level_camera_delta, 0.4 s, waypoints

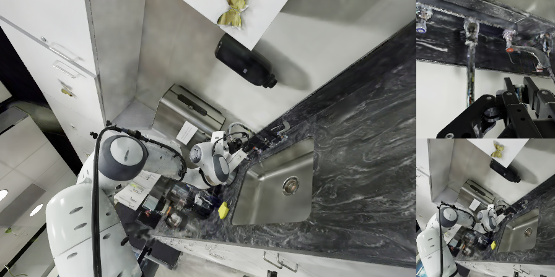R -133 290 893, 23 61 76, -96 1 28, 19. Camera 484, -20 13 97, 55 84 0

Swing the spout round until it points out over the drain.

R517496483502503500481
